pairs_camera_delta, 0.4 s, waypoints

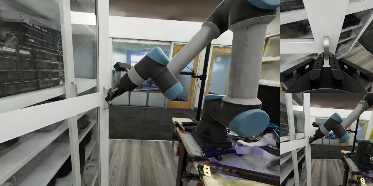R -138 23 521, -73 54 42, 40 -16 90, 13. Camera 121, 6 -98 -20

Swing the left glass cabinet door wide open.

position x=+22 y=+1 z=-10 rotation rx=-0.1 ry=+2.6 rz=+0.5 grip=-9
